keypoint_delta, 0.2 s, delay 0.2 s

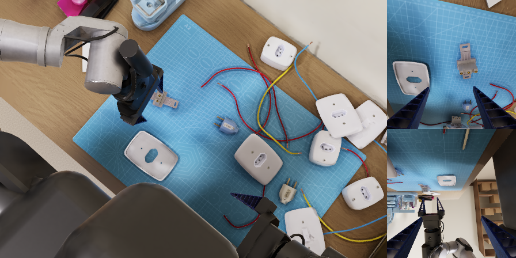R 57 962 -16, -65 59 48, -59 0 -80, 102. L -100 1044 245, 16 98 -7, 48 -2 88, 77. Camera 1127, 0 98 18, 100 0 0

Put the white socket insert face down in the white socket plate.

R500500500503500504498501497 L500505520490500481519497515
